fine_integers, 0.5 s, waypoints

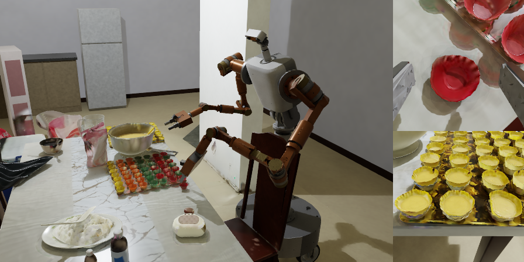R 431 -464 85, 93 -1 -36, -1 -100 2, 84. L 548 227 63, 35 -32 -88, -67 -74 0, 51. Camera 1016 1677 857, -32 -88 -34, -94 34 0
43135,-46376,8511,25715,136,17655,8400,54833,22654,6325,26919,-10335,6791,5075

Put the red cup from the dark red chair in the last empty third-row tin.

43073,-46566,8429,25712,129,17661,8400,54824,22601,3003,26886,-10434,6744,5038
